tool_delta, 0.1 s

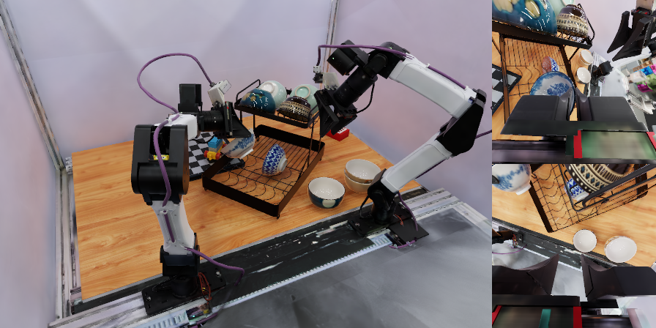R 231 506 871, -47 84 26, 76 24 61, 48. L 0 523 888, 83 24 50, 55 -49 -68, 8. Camera 775, 0 58 81, 100 0 0

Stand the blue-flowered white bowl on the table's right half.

R516479497501503499500 L481523499509497517492
